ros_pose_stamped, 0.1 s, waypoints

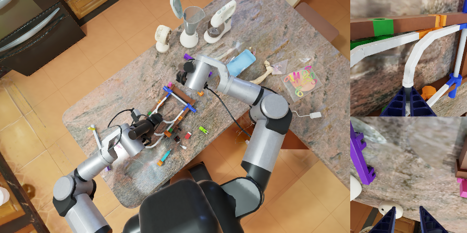R 551 -280 113, 42 -6 -91, -41 88 -25, 30. L 381 -84 52, 25 -50 -83, 36 -75 55, 7. Camera 223 -84 960, 15 -7 -99, -43 -90 0
right_pose: {position: {x: 0.5511, y: -0.2797, z: 0.1134}, orientation: {x: -0.234, y: 0.948, z: -0.083, w: 0.199}}
right_gripper: {position: 0.0303}
left_pose: {position: {x: 0.3805, y: -0.0845, z: 0.0520}, orientation: {x: 0.933, y: 0.212, z: 0.069, w: 0.281}}
left_gripper: {position: 0.0074}

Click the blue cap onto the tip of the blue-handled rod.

right_pose: {position: {x: 0.5503, y: -0.3033, z: 0.1136}, orientation: {x: -0.222, y: 0.950, z: -0.066, w: 0.211}}
right_gripper: {position: 0.0313}
left_pose: {position: {x: 0.3798, y: -0.0810, z: 0.0491}, orientation: {x: 0.934, y: 0.215, z: 0.063, w: 0.277}}
left_gripper: {position: 0.0000}
